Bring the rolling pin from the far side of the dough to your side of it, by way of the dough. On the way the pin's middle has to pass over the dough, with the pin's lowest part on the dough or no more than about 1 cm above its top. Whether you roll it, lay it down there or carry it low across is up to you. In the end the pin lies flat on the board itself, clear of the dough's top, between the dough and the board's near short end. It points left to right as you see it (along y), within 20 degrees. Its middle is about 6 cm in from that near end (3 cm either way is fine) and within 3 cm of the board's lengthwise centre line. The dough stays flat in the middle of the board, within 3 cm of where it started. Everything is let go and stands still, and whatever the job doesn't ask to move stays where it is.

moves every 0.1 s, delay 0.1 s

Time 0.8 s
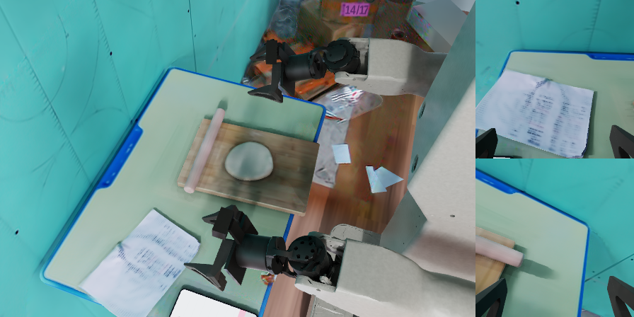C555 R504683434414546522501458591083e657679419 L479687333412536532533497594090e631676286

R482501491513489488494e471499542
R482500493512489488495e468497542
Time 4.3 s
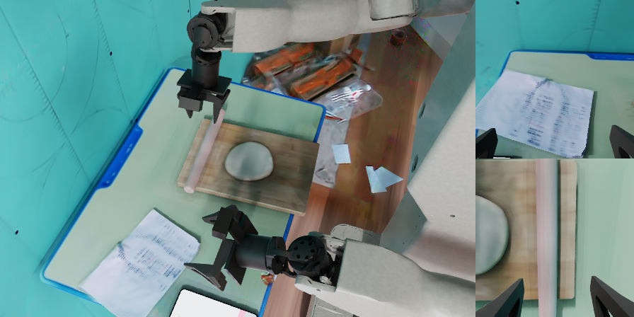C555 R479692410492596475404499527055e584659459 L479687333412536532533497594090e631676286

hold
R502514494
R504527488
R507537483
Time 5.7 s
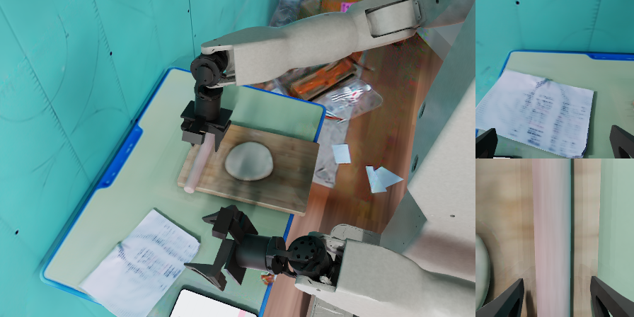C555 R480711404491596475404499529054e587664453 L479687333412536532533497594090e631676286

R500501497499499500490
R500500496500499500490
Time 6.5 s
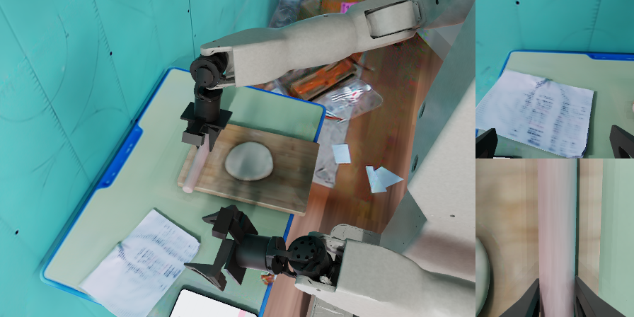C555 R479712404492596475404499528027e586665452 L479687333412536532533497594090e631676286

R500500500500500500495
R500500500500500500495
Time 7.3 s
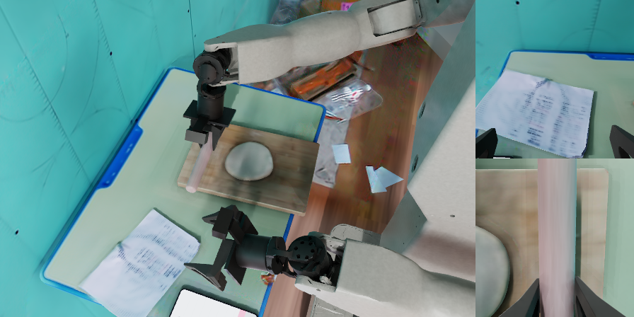C555 R482708402492596474404500527027e587664453 L479687333412536532533497594090e631676286

R500500503
R500500503
R500500502
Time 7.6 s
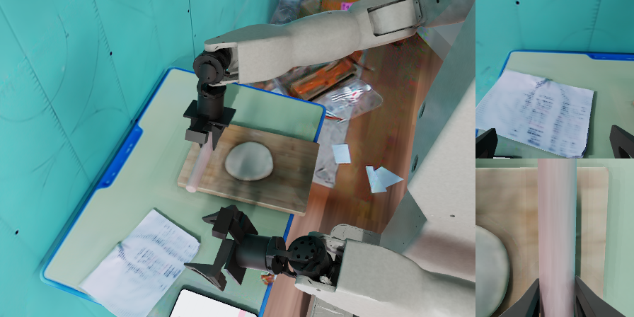C555 R482708402492596474404500528027e587664454 L479687333412536532533497594090e631676286

hold
hold
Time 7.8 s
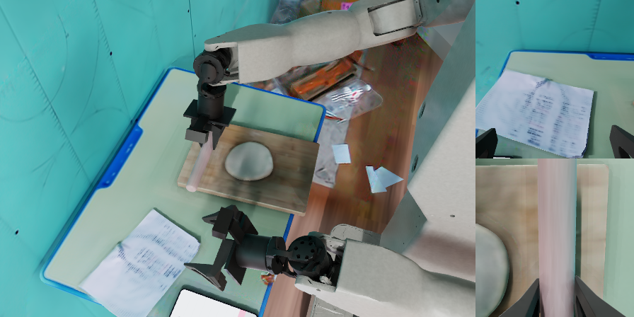C555 R482708402492596474404500528027e587664454 L479687333412536532533497594090e631676286

hold
R508500498
R516500496
R528501492
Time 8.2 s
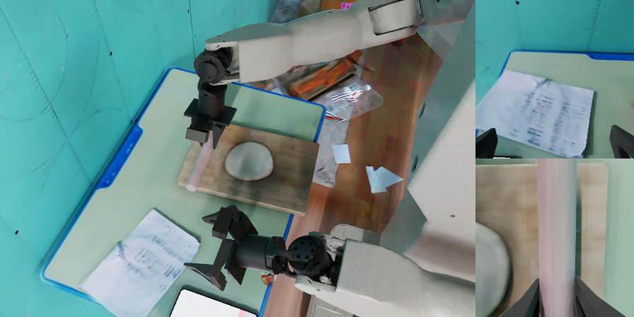C555 R483707402492596475404499528027e588664454 L479687333412536532533497594090e631676286

R536503490
R526503493
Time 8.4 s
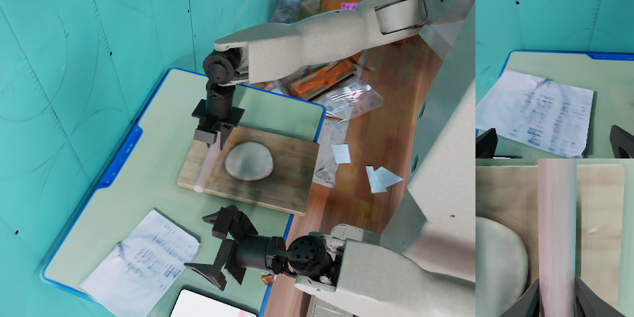C555 R490707400491596474404499528027e593665456 L479687333412536532533497594090e631676286

R526503493
R530501492
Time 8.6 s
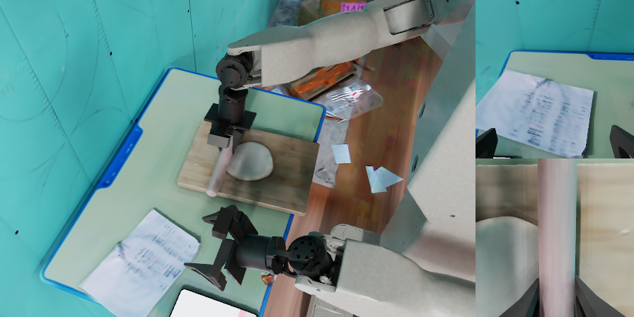C555 R494708399492596475404500528027e597666457 L479687333412536532533497594090e631676286

R524499492
R527503493
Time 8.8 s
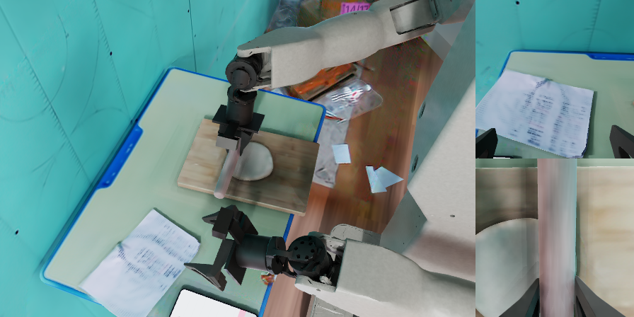C555 R499707397491596474404499528027e600666458 L479687333412536532533497594090e631676286

R531502492500499499500
R524499493
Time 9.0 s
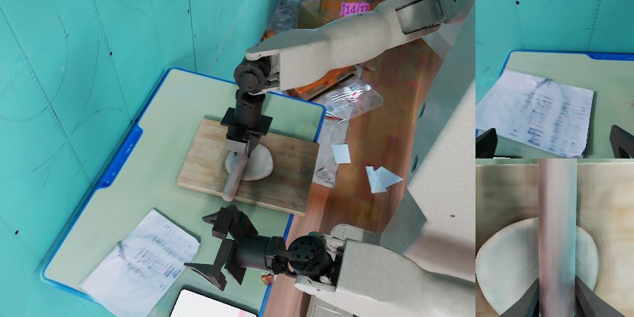C555 R503708396492596475404499528027e604666459 L479687333412536532533497594090e631676286

R526502493
R531502491
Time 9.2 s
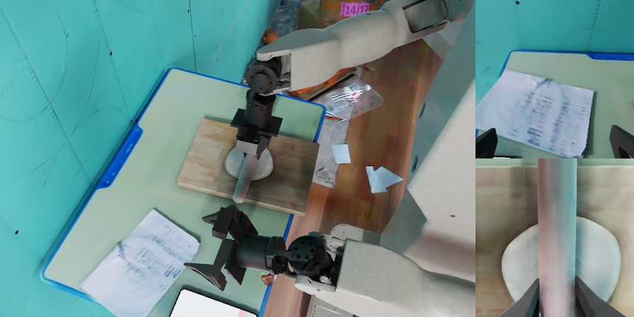C555 R508707395492596474404499527027e607667460 L479687333412536532533497594090e631676286

R525500492e522506497
R526503492e523507495
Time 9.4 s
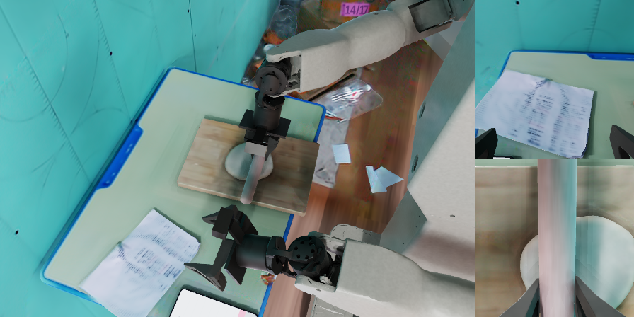C555 R513707394492596475404499527027e611667460 L479687333412536532533497594090e631676286

R528502490
R533503487
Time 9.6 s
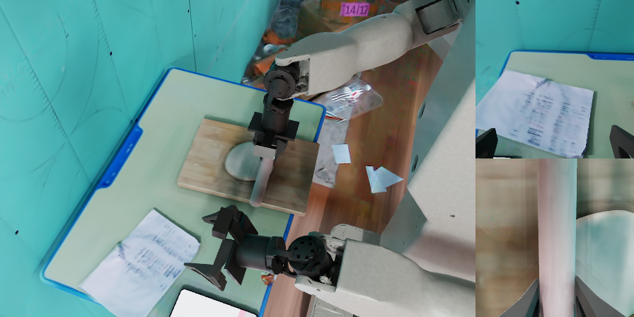C555 R519708392492597475404499528027e616668460 L479687333412536532533497594090e631676286

R534508490
R523512494
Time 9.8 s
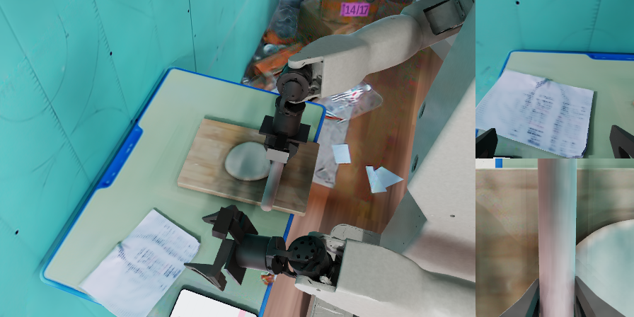C555 R523708390492596475404499527027e620668460 L479687333412536532533497594090e631676286

R513512496e518509487
R504508498e513510484
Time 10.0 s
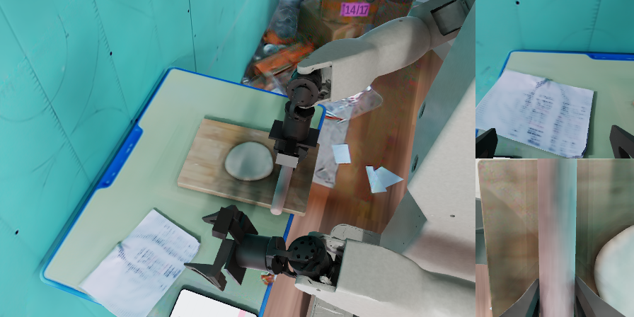C555 R528711390493597475404500527027e625669458 L479687333412536532533497594090e631676286

R501506496
R504505495499499500522
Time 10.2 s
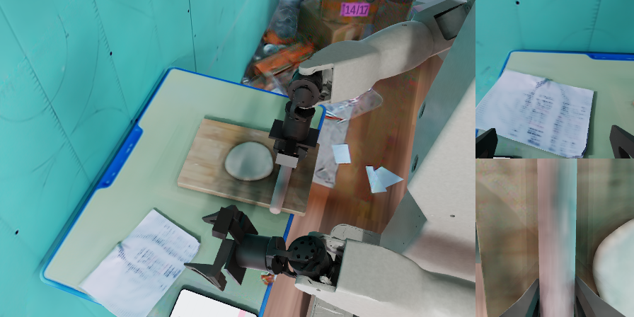C555 R527712390491597476404498528027e626671457 L479687333412536532533497594090e631676286

R503503497499499500522
R503502498499499499514
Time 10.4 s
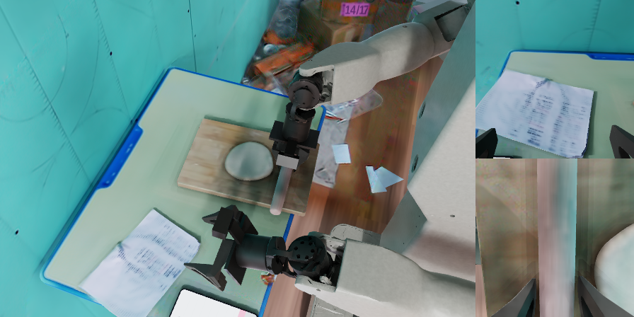C555 R528712390491597475404498527040e626671456 L479687333412536532533497594090e631676286

R502501498
hold
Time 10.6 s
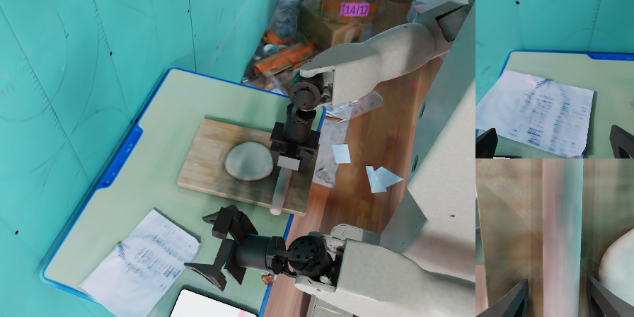C555 R528712390491596475404498527048e627671456 L479687333412536532533497594090e631676286

hold
hold
R499486503500500500512
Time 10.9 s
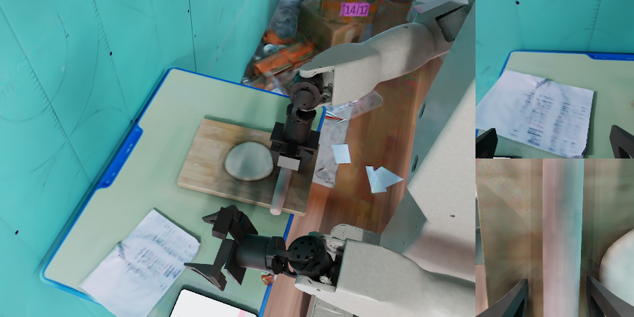C555 R528713390492596475404499527048e627671456 L479687333412536532533497594090e631676286

R498471508500500500512
R498454513503500507523
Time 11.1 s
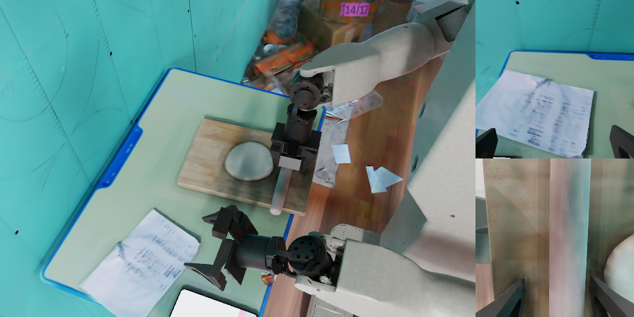C555 R530709389494596474403501526058e626670458 L479687333412536532533497594090e631676286

R496444520506501513517e505487520
R503451516506500512523e510489515
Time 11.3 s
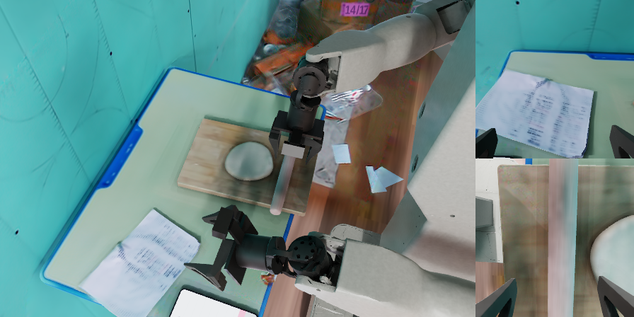C555 R529700392488596476404495526070e626668460 L479687333412536532533497594090e631676286

R508462509504500510515
R509483502502500504508
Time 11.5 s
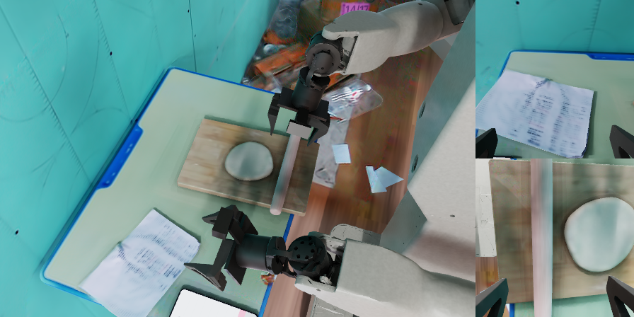C555 R528690396478596480405484526084e627666463 L479687333412536532533497594090e631676286

R505497502
R500501503
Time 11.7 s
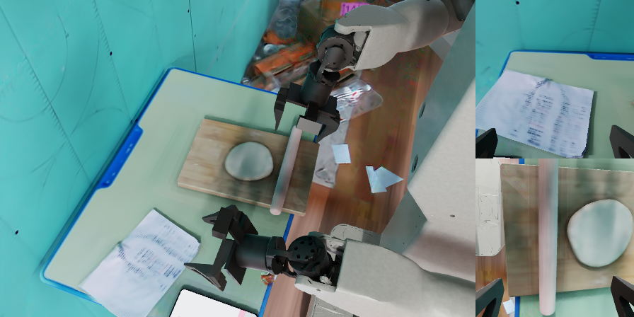C555 R530687395477595480405482526088e628665465 L479687333412536532533497594090e631676286

hold
hold
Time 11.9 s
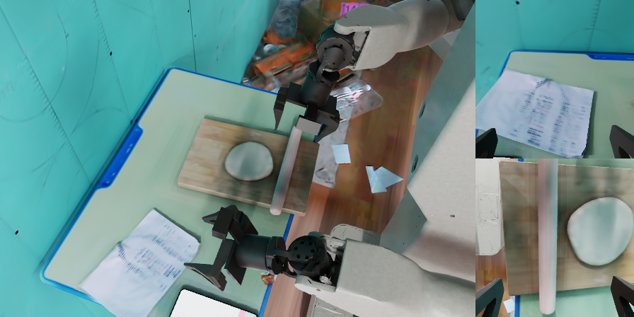C555 R530687396477595481405482526088e628665465 L479687333412536532533497594090e631676286

hold
hold
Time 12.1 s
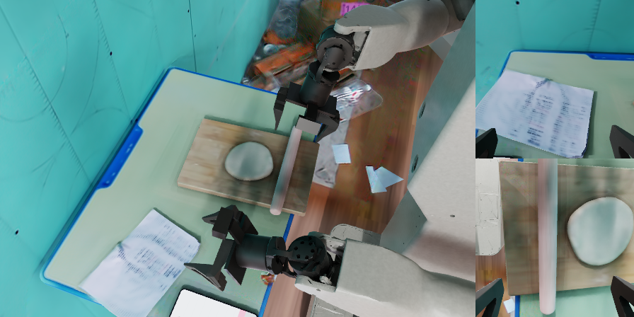C555 R530687396477595481405482526088e628665465 L479687333412536532533497594090e631676286

hold
hold
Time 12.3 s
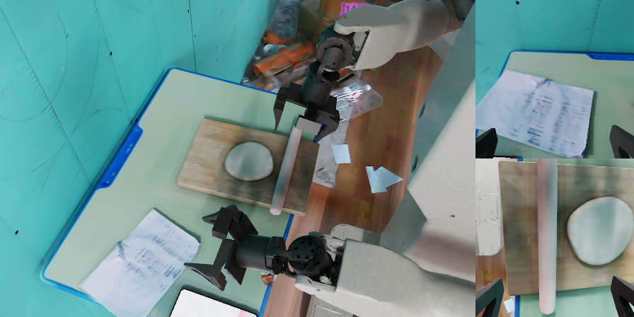C555 R530687396477595481405482526088e628665465 L479687333412536532533497594090e631676286

hold
hold
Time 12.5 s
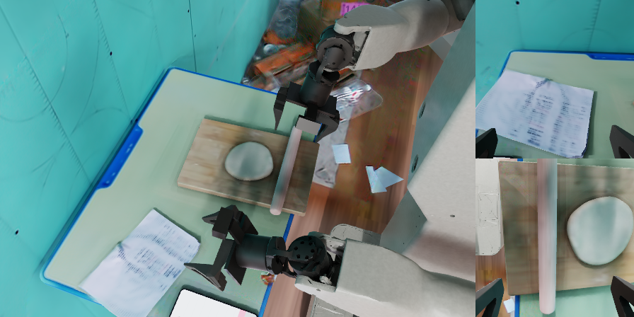C555 R530687396477595481405482526088e628665465 L479687333412536532533497594090e631676286

hold
hold
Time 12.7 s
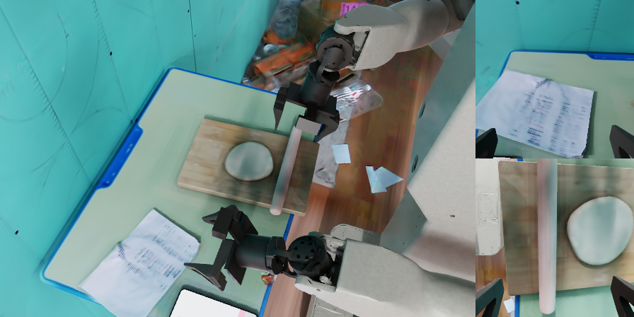C555 R530687396477595481405482526088e628665465 L479687333412536532533497594090e631676286

hold
hold
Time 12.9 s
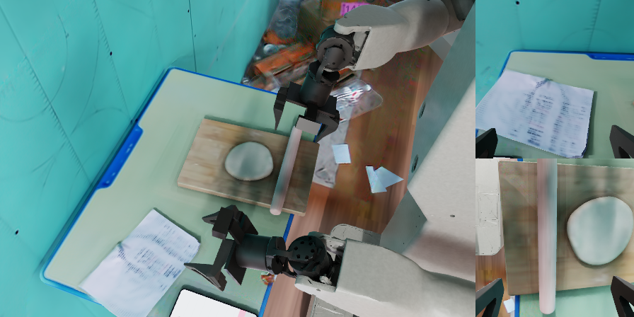C555 R530687396477595481405482526088e628665465 L479687333412536532533497594090e631676286

done
